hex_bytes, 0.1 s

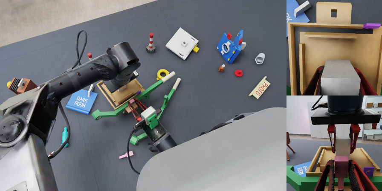R -32 637 250, -61 -10 79, 79 3 61, 15. L -81 646 330, -16 97 21, 80 0 60, 32. Camera 783, 0 91 41, 100 0 0

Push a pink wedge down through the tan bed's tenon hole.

7F28067FE8087FF803FFF800800800800800800FFF
